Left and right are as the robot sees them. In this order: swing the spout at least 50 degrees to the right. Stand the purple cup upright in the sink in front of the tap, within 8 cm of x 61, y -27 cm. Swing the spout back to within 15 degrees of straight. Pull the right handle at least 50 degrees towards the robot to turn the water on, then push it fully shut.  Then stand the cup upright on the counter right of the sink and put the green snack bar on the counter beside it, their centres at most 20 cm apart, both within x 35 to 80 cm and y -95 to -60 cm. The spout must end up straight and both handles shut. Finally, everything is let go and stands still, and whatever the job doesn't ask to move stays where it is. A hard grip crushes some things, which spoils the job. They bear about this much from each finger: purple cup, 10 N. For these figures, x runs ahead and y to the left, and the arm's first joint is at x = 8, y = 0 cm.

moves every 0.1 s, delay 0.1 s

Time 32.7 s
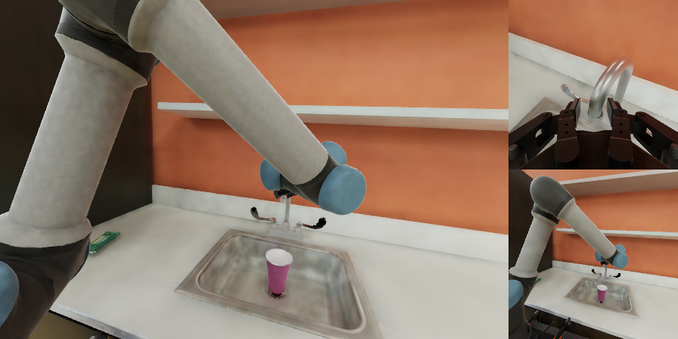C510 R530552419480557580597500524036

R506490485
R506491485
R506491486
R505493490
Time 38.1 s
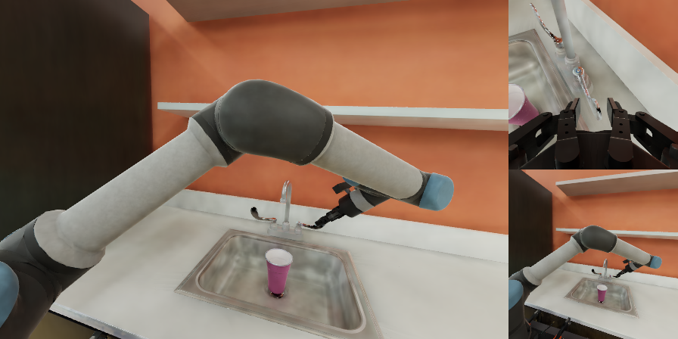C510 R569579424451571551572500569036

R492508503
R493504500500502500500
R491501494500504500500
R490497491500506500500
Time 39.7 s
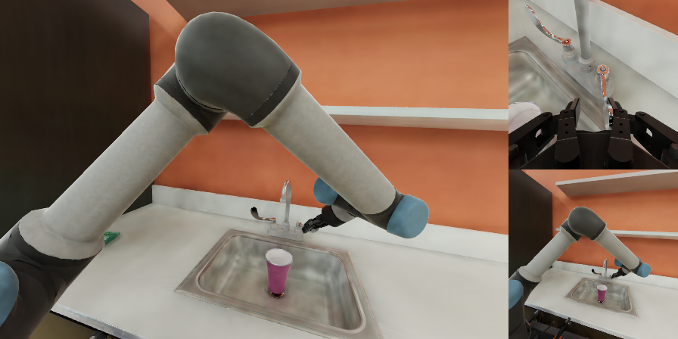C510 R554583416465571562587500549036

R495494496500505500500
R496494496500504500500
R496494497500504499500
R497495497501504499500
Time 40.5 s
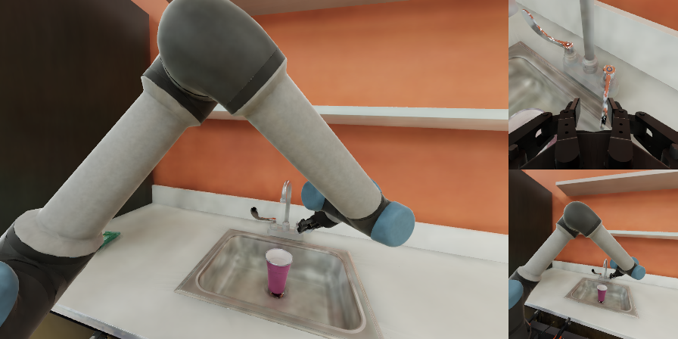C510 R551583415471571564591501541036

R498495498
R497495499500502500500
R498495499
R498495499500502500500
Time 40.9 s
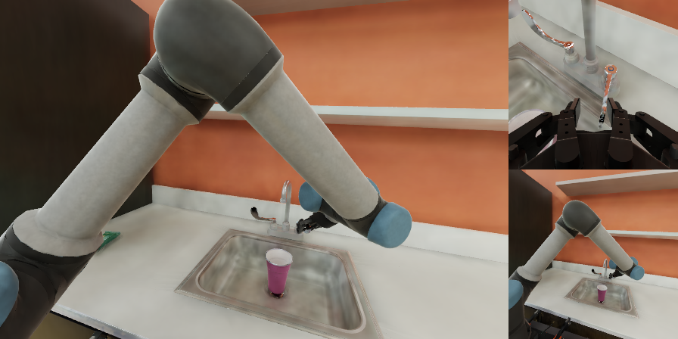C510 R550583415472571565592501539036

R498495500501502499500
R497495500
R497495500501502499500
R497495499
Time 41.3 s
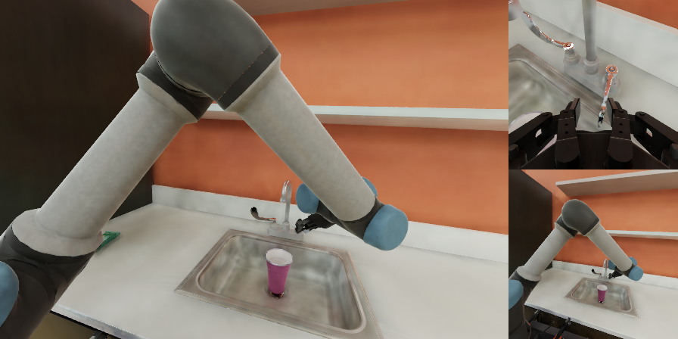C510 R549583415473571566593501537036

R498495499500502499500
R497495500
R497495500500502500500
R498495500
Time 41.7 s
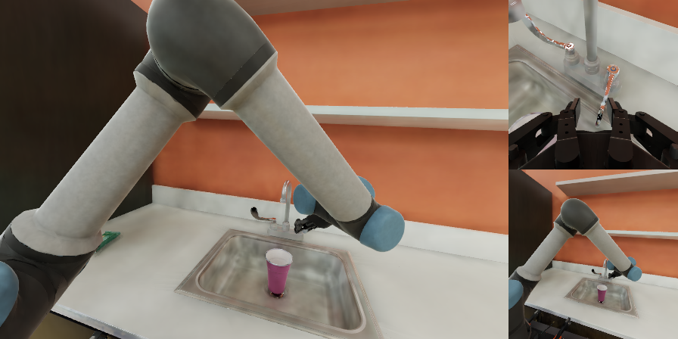C510 R548583414475571566594501535036

R499495500
R500495500
R500495500
R500495500
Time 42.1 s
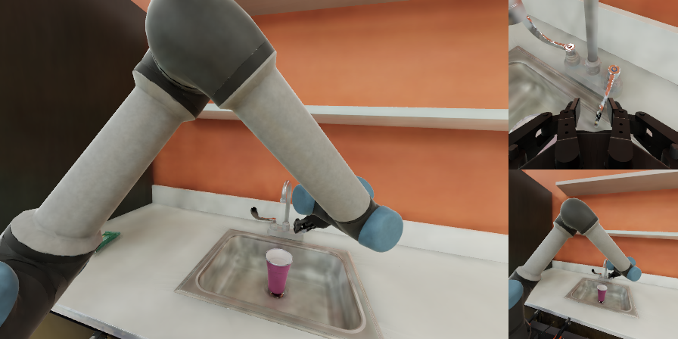C510 R548582415475571566594501534036

R500496500
R500498500
hold
hold
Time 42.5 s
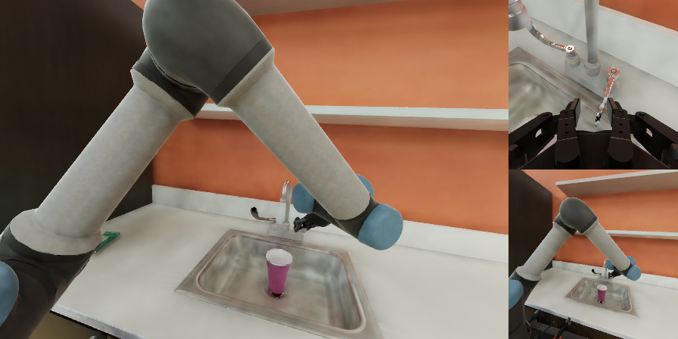C510 R548581415475571566594501534036

hold
R506500502
R512500504
R516500505500499500500
R516502505
R512503503
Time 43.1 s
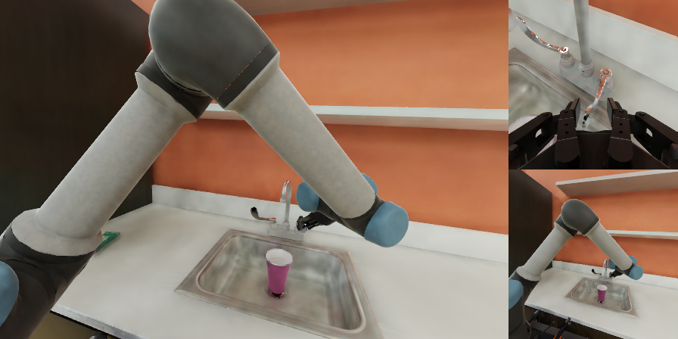C510 R552580416475571566594500535036

R512504503500496500500
R513504503500492500500
R517504504500490500500
R513504502500493500500
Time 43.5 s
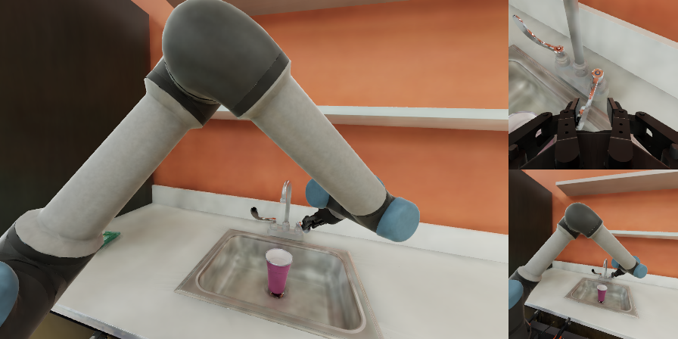C510 R557580417470570564591500542036

R512504504499493500500
R512504505499492500500
R515505507499490501500
R511505505500493501500
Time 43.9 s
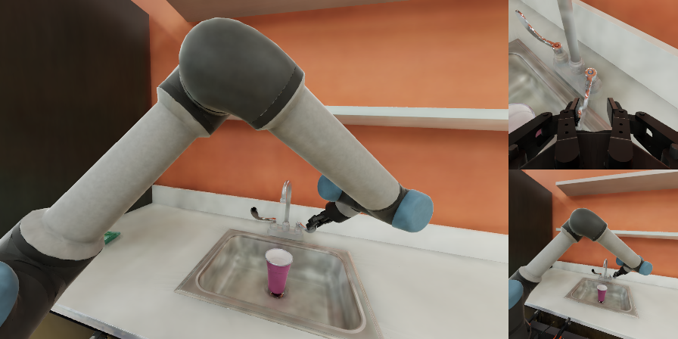C510 R561580419464571561586500551036

R510505507500493500500
R509505509500492500500
R512505512500490500500
R510505510500491501500
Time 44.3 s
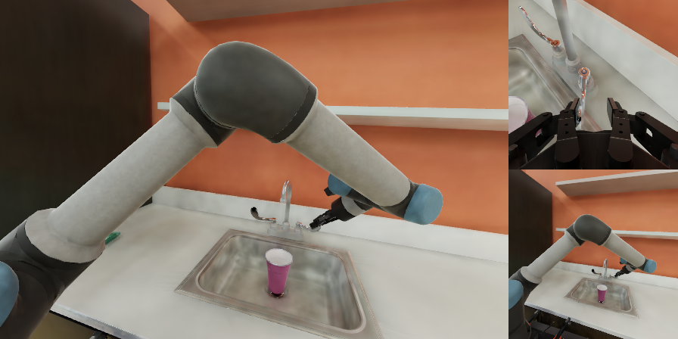C510 R565580422458571557581500559036

R508505511500492500500
R507505511499492500500
R506505512499492500500
R505505510500493501500
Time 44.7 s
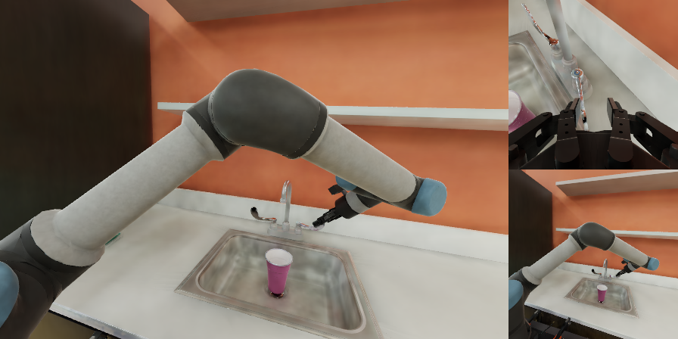C510 R568580426453571552574500567036

R503506507500496501500
R502506504500497500500
R501506503
R500505502
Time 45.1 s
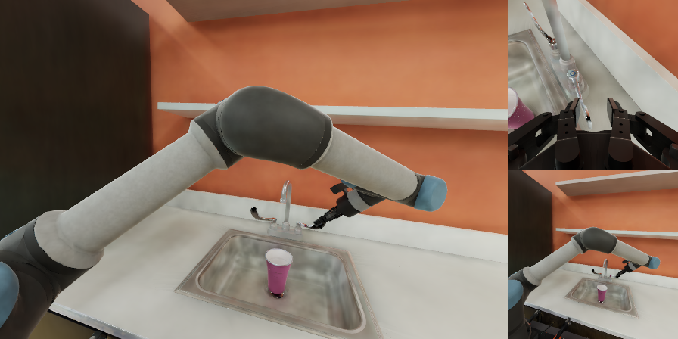C510 R569580428451571551571499570036

R500505502
R500505502500499501500
R500502497500499501540
R500499491500500501540
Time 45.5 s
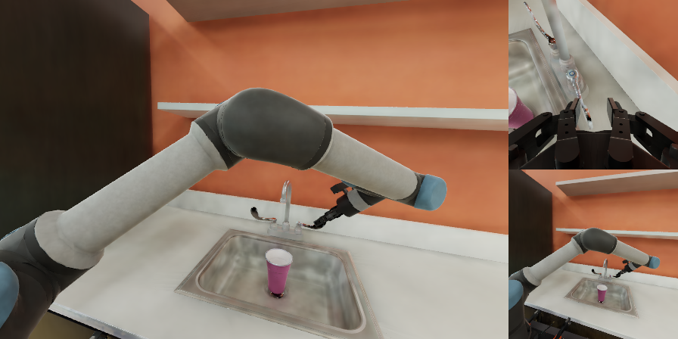C510 R569580428450571550571500571037

R500497487499502500540
R504493488499502500536
R507491490500501500524
R510489490500500500512
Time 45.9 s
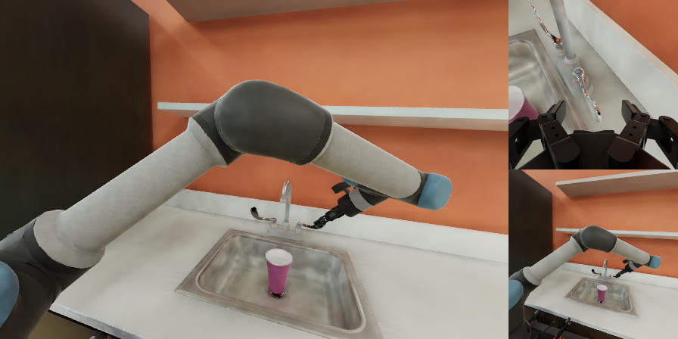C510 R569578424451571551572500570084

R509489490
R510488490
R510488490
R511487489
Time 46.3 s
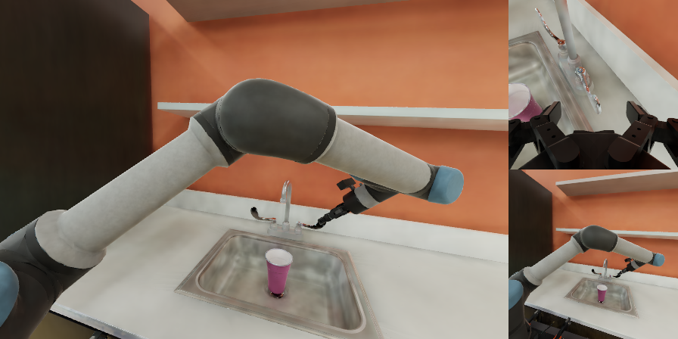C510 R572574421450571551572501570085

R508492492
R505495495
R502499498
R502499498
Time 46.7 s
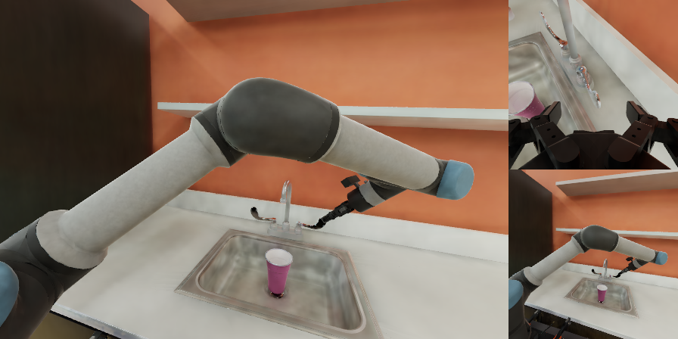C510 R573572419451571551572500570085

R502499498
R502499499
R502499499
hold
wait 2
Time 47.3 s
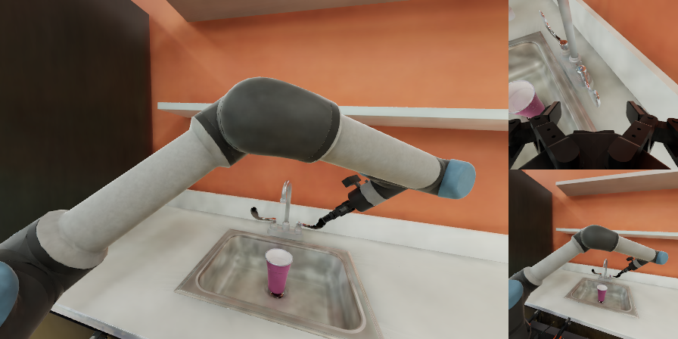C510 R574572419451571551572500570085

hold
R499502498
R498506494501502501500
R495512486503504502500
R490517479504506504500
R485522472505506504500
R479524468506508505500
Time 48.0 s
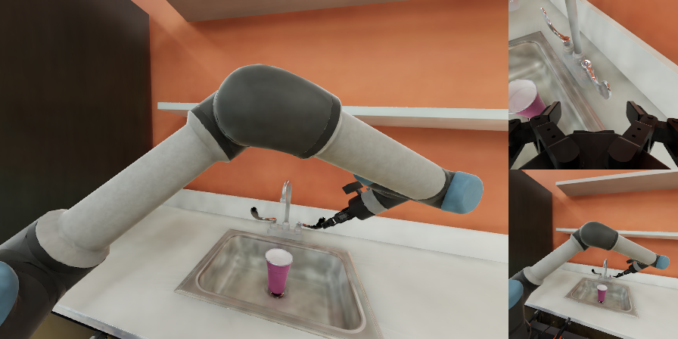C510 R570577412451567556576500565085

R472526465507509505500
R464525463507510505500
R458524463507510505500
R454522464507510505500
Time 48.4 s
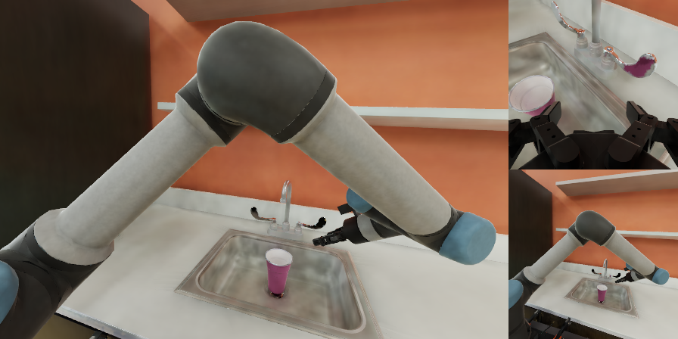C510 R558587399455559567583500556085

R451519467507510504500
R451515471507509503500
R453511476506509503500
R459508481505507503500
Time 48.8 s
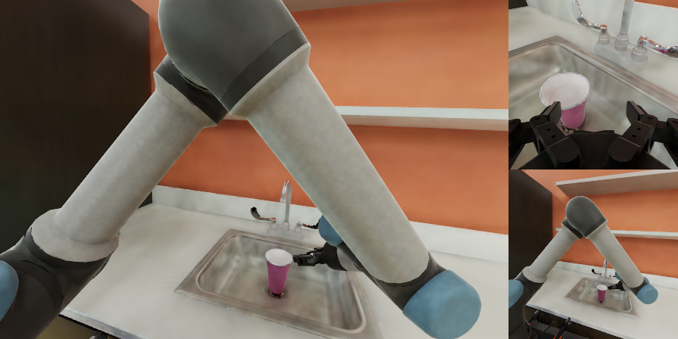C510 R541593388461550577589500546085

R467505486504506502500
R479502492503503501500
R490501497
R497500500
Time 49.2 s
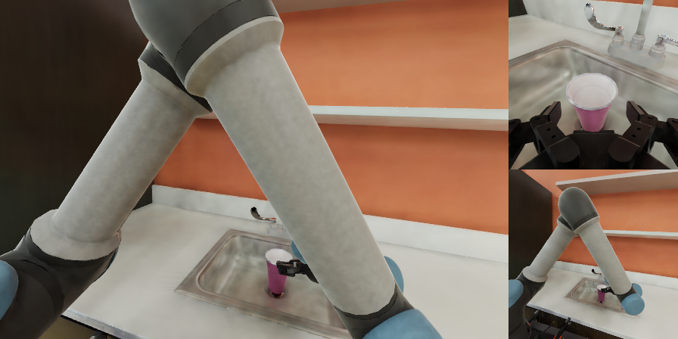C510 R532594385464547581591500541085

hold
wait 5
R499506502
R498511504
R497516505
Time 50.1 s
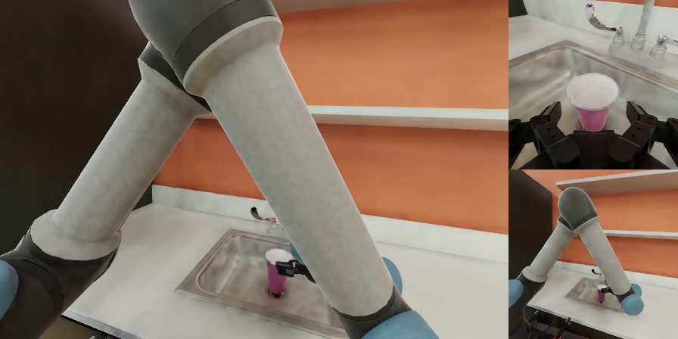C510 R532596385464547581591499541085

R496517506
R495518506
R495518507
R495519506
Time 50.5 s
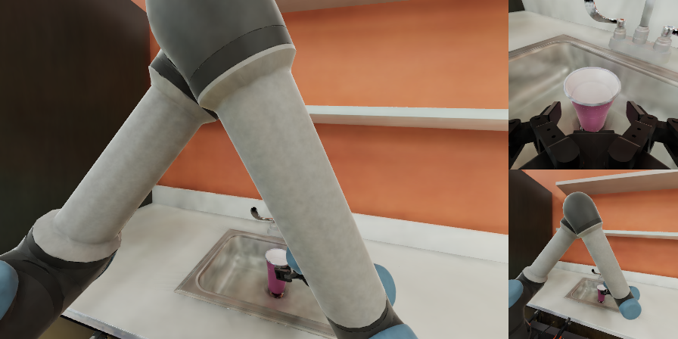C510 R531601387465547581591499541085

R495519507
R496514505
R495514505
R495515506
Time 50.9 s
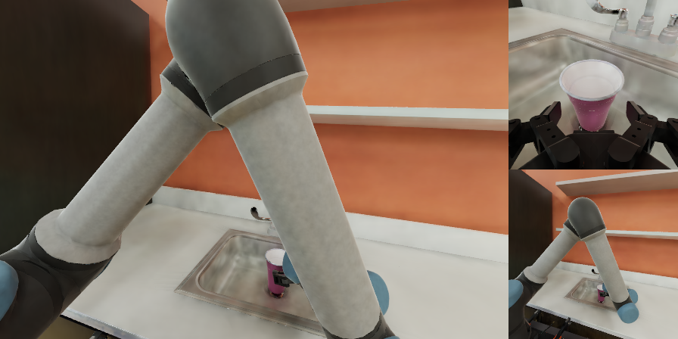C510 R531605388465547581591499541085

R494519507
R495515506
R494514508
R493513510
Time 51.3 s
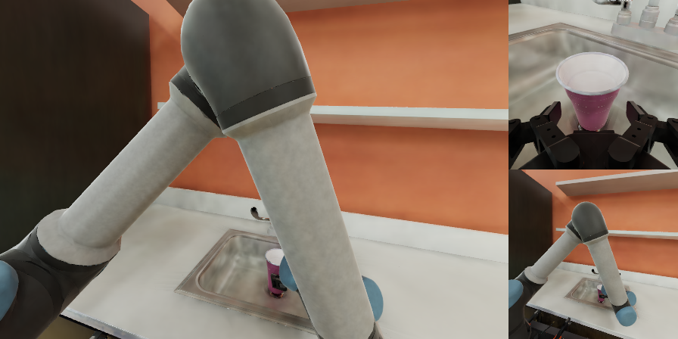C510 R530610390465547581591499541085

R493512510
R493511510
R492511512
R493510511
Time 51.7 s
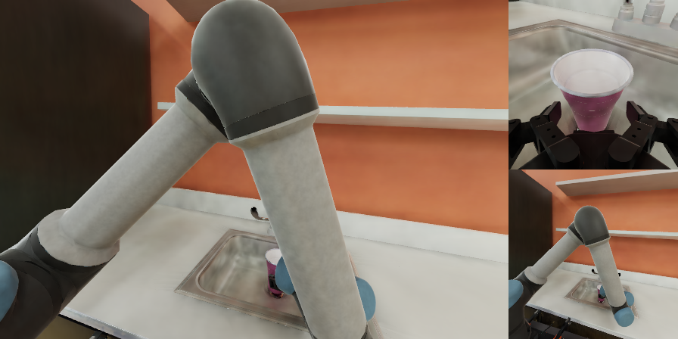C510 R528613394465547581591499541085

R494508509
R494506507
R494505507
R495505506
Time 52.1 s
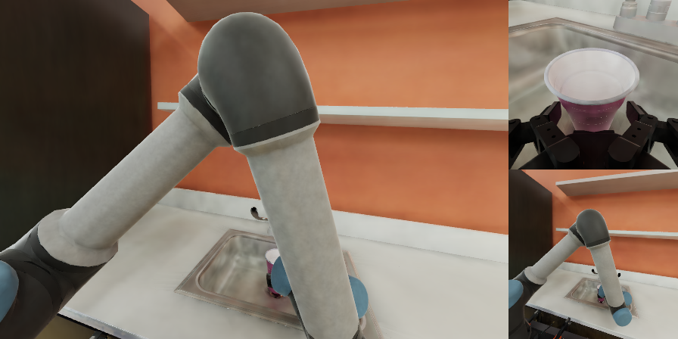C510 R527614397465547581591499541085

R496504504499500501491
R497504503499500501491
R497504502500500501491
R498503501
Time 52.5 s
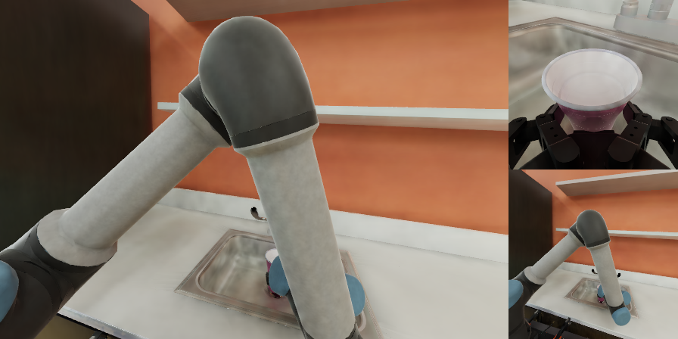C510 R526614398465547581592500540076

R498503501
R498503501
R499502501
hold
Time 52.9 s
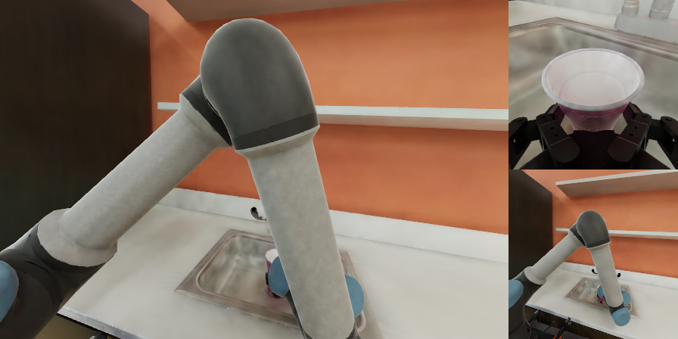C510 R526615398464547581591500540076

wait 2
R500497500
R500493500
R500489500
R500488500
R500488500
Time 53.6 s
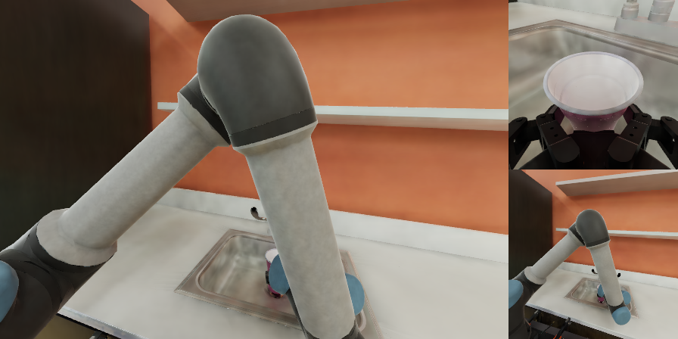C510 R526612398464546581591500540076

R500488500
R500485500
R500482500
R500480500
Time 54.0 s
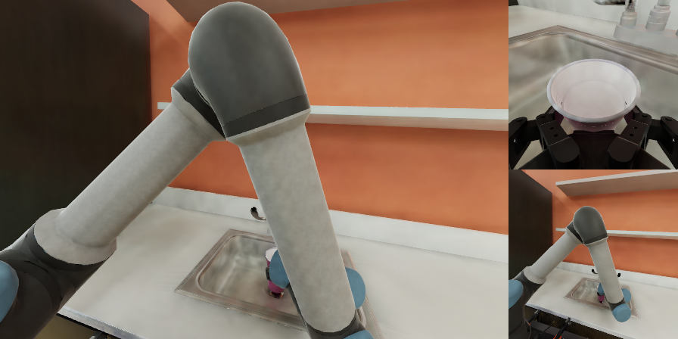C510 R526608398464546581591500541076

R500481500
R500487500
R500493500
R500497500
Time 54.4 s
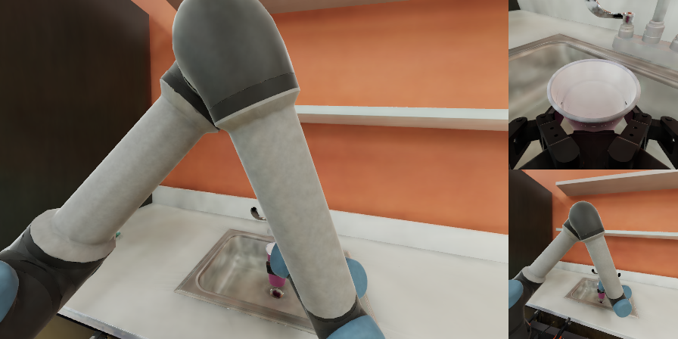C510 R526604398464546581591500540076

R500497500
R500498500
hold
hold
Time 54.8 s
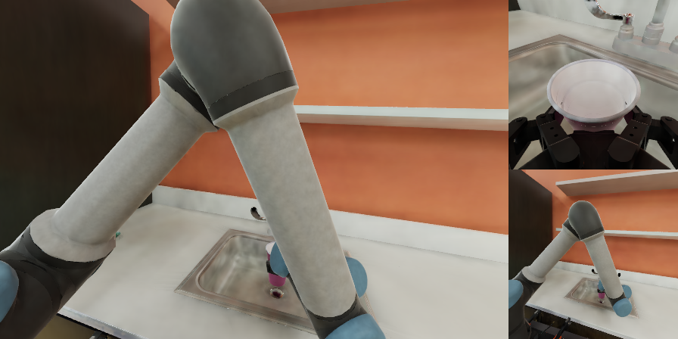C510 R526604398464547581591500540076

hold
R512491499500501500500
R542471495499505500500
R577443488499509500500
R596421481500512500500
R589417477500511499500
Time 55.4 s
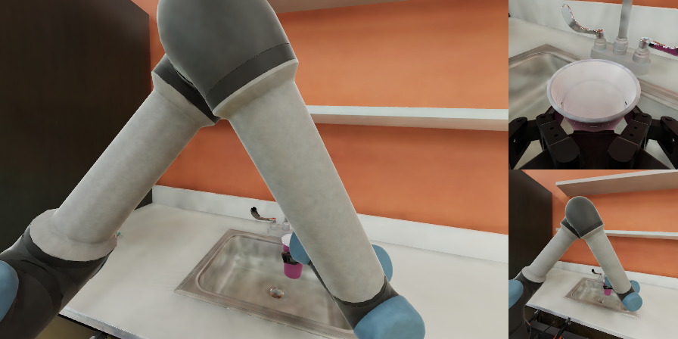C510 R547587394471547583595501532076

R562436481500508499500
R530468489500504500500
R509491496
R502499498
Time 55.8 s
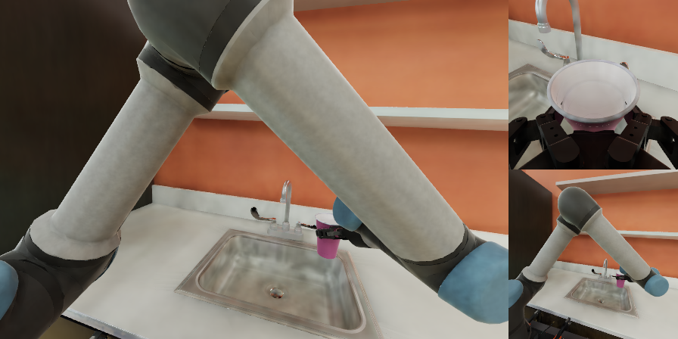C510 R562571390477547585597501526076

R503500498
R503500498
R502500499
hold
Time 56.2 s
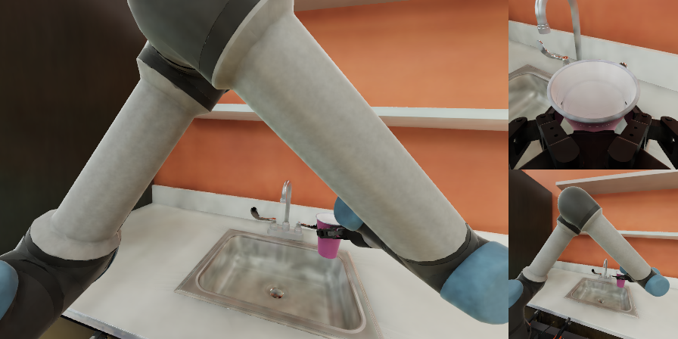C510 R563571390477547585597500526076

hold
R510502498500501500500
R534503492500504500500
R567504484499508500500
R593507475499512500500
